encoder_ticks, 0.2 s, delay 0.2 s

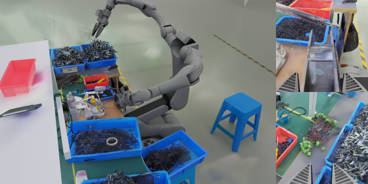R joints 92 -69 -158 -81 54 -56 62, 549 -514 341, 58 15 -80, 45 -88 16, 35. L joints -33 63 142 -95 -69 -4 -50, 525 113 59, 11 -78 -62, -99 -14 0, 79. Camera 888 1480 1112, -28 -77 -56, -94 34 0
3093,1268,256,1131,2657,1407,2749,35,1671,2769,3661,971,1263,2000,1481,79

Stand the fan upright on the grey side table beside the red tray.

3093,1268,256,1131,2657,1407,2749,36,1599,2884,3695,834,1338,2053,1498,39
